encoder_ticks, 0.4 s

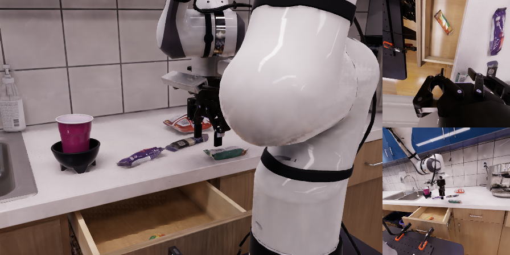R joints 21 3 -36 -143 5 146 58, 452 -127 265, 0 1 -100, 98 18 1, 75. Camera -309 310 568, 85 -44 -29, -46 -89 0
2283,2088,1635,420,2100,3708,2711,75

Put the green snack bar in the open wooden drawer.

2230,2190,1630,527,2185,3677,2674,75
